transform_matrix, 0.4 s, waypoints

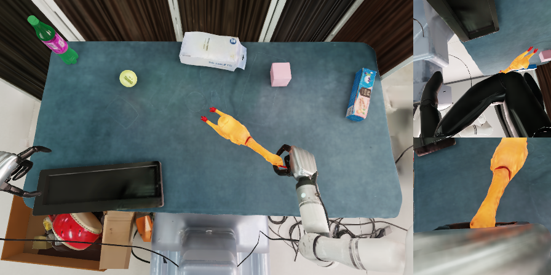R 414 -222 121, 21 69 -69, 94 -33 -5, 24, tips -15 96 116, -31 118 140, -31 76 88, -43 82 70, -59 83 59. L 369 449 268, -4 -76 -65, 97 -18 16, 104, tips 31 65 137, 45 159 139, 41 79 87, 54 82 72, 65 80 56. Camera 300 -8 899, 25 2 -97, -1 -100 -2
right matrix: 0.260 0.943 0.207 0.414 0.641 -0.329 0.693 -0.222 0.722 -0.048 -0.691 0.121; gripper: 0.024; thumb: -0.015 0.096 0.116; index: -0.031 0.118 0.140; middle: -0.031 0.076 0.088; ring: -0.043 0.082 0.070; little: -0.059 0.083 0.059
left matrix: 0.244 0.969 -0.035 0.369 0.624 -0.185 -0.759 0.449 -0.742 0.163 -0.650 0.268; gripper: 0.104; thumb: 0.031 0.065 0.137; index: 0.045 0.159 0.139; middle: 0.041 0.079 0.087; ring: 0.054 0.082 0.072; little: 0.065 0.080 0.056

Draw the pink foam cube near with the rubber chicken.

right matrix: 0.310 0.915 0.258 0.417 0.626 -0.400 0.669 -0.276 0.715 -0.046 -0.697 0.121; gripper: 0.000
